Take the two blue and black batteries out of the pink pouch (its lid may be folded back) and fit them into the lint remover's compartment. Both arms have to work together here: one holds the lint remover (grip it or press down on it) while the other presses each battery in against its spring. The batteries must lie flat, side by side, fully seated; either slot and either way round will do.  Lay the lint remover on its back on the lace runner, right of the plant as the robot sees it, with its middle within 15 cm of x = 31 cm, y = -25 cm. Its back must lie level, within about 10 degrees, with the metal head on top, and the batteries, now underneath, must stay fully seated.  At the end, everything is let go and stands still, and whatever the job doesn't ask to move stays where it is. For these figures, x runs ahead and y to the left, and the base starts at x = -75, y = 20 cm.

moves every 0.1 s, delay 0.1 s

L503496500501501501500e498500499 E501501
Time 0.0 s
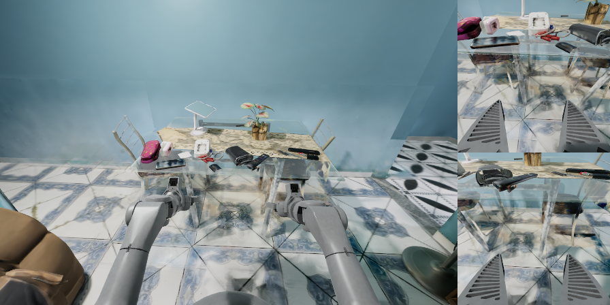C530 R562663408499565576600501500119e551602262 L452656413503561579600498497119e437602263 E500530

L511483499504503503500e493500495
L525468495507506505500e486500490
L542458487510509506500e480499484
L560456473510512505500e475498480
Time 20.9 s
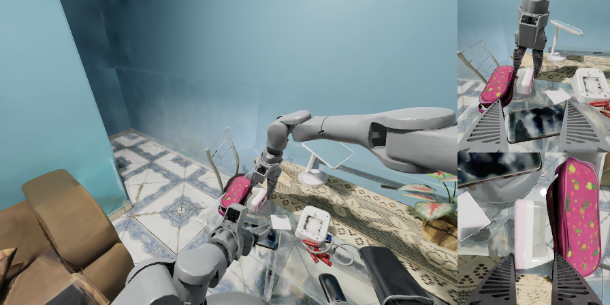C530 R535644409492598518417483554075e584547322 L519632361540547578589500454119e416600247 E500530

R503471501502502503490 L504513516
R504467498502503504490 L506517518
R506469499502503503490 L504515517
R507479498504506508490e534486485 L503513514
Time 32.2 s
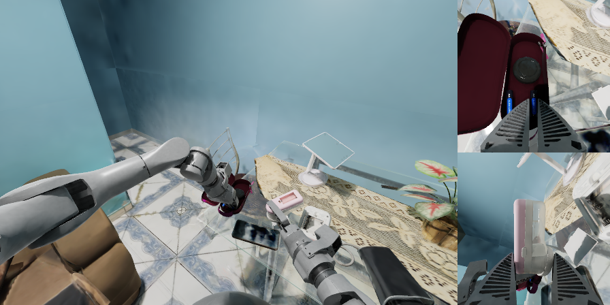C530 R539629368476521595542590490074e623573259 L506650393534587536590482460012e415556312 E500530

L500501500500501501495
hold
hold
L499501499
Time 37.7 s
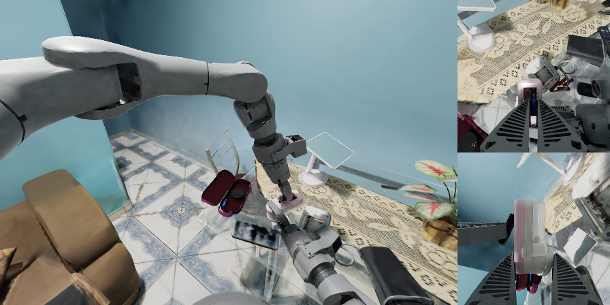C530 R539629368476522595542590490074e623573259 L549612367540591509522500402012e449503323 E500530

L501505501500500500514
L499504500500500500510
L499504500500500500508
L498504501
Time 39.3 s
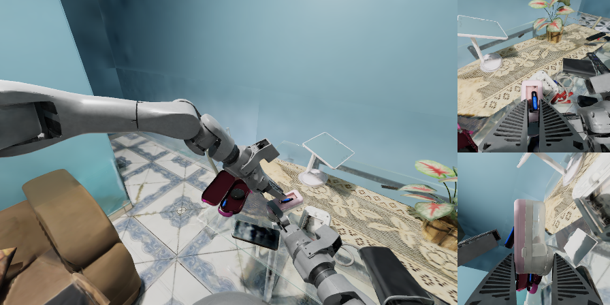C530 R539629368476522595542590490074e623573259 L544609366570569517522502402020e415516317 E500530

L494503496500500492500
L495506496499500496479
L496507497500500499479
L496507497
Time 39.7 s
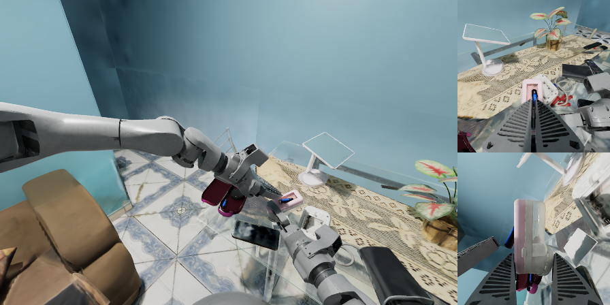C530 R539629368476522595542590490074e623573259 L542610366576562518522501402002e408522314 E500530

L497505497
L498504498e497506498
L500503498e498506499
L499505496
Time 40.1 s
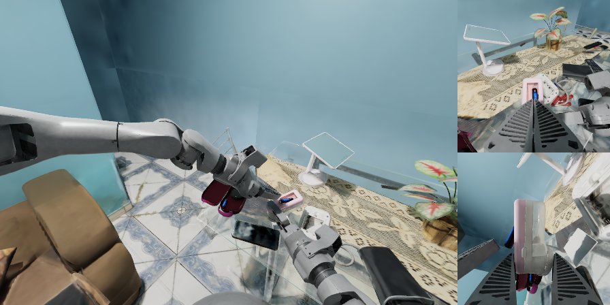C530 R539629368476522595542590490074e623573259 L542610366576562519522502403000e407523313 E500530

L498505496
L499503497
L499502498
hold
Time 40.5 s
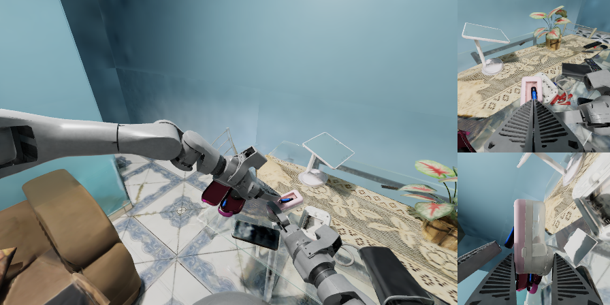C530 R539629368476522595542590490074e623573259 L542611365576562518522501402000e407524313 E500530

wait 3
L503502501
L506503503499499499500
L508504504
L510503503
L510500503
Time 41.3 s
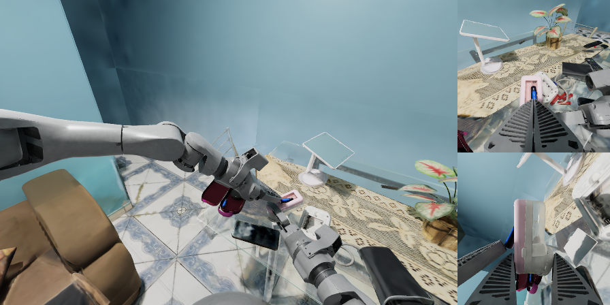C530 R539629368476522595542590490074e623573259 L543613366576563518522500403000e408524314 E500530

L509499503
L509499503
L509499503
L508499502
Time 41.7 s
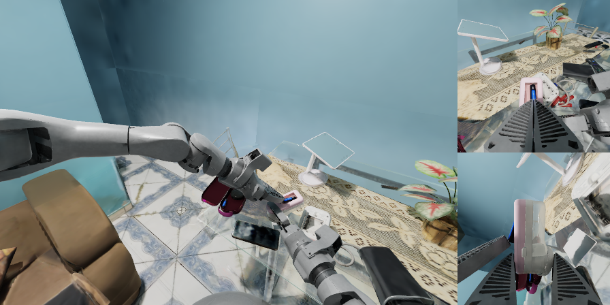C530 R540629368476522595542590490074e623573258 L546614366576563518522500403000e411525316 E500530

L508500503
L507502503
L506502503
L504500503
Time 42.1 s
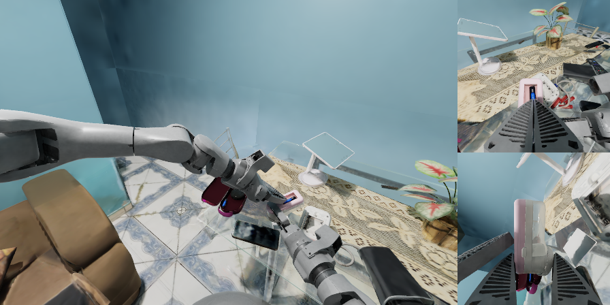C530 R540629368476522595542590490074e623573258 L547615366576563517522500403000e412526317 E500530

L504501503
L504503503
L503502502
R499499500 L502501502
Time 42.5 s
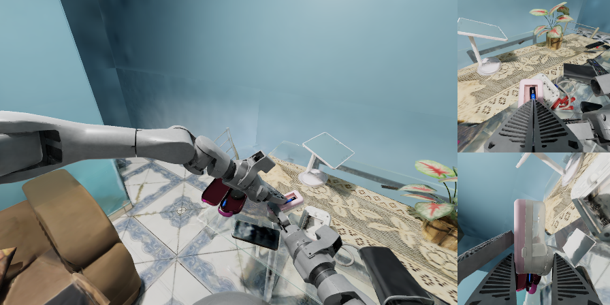C530 R540629368477522595542590489074e623573258 L548616367576562517522500403000e413527317 E500530

R498498500 L501501502
R498498500 L501501502
R498498500 L501501502
R498498500 L501500502
R498498500 L501500502
R498498500 L501500502
R498498500 L501500502
R498498500 L500498501
R498498500 L499496500
R499498500 L501494501
L504493503
L507493504
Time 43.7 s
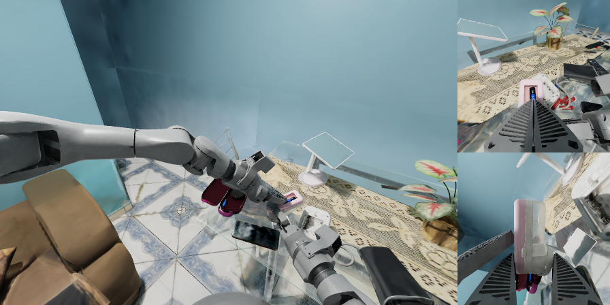C530 R539629368476522595542590490074e622574259 L548615367576562518523500403000e413527317 E500530

L509494506
L508495505
L508495505
L508495506
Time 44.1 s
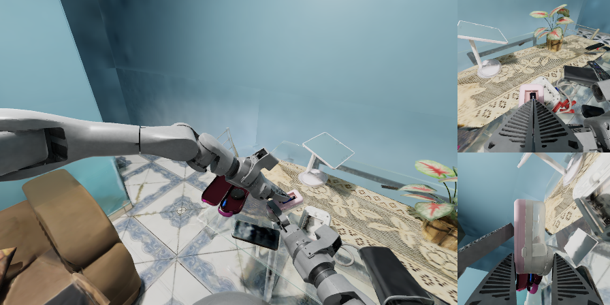C530 R539629368476521595542590490074e623574259 L551614368576562517522500403000e415526318 E500530

L507495506
L507495506
L508494506
L507495505
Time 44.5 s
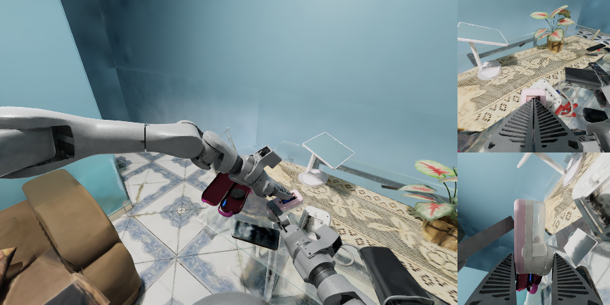C530 R539629368476521595542590490074e623573258 L553613369576562518522500403000e417526319 E500530

L506498504
L505500504
L505502503
L504503502
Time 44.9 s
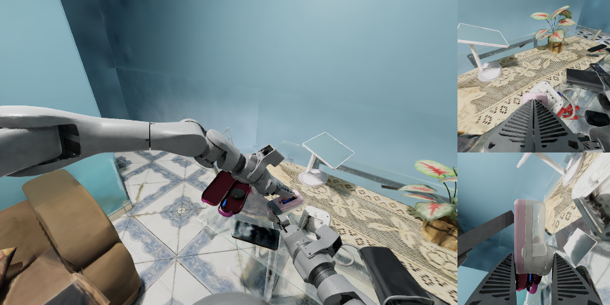C530 R540629368476522595542590490074e623573258 L555613371576562518523500403000e419526320 E500530

L504502498
L503501496
L503501496
L503501495
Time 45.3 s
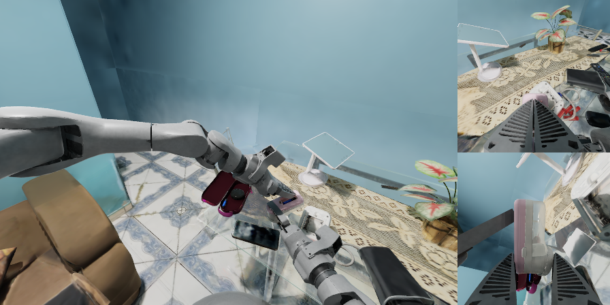C530 R540629368476522595542590490074e623573258 L556613370576562518523501403000e420526321 E500530

L503501494
L502501494
L501501496
L502501496
